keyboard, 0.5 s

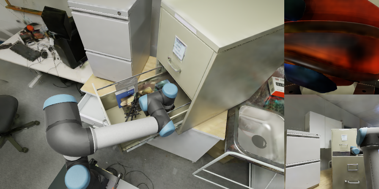R 125 896 483, -3 100 5, 90 0 44, 52. Camera 1105, 0 81 59, 100 1 0

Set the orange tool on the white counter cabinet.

> d2 r48 s17 k2 l6 x40
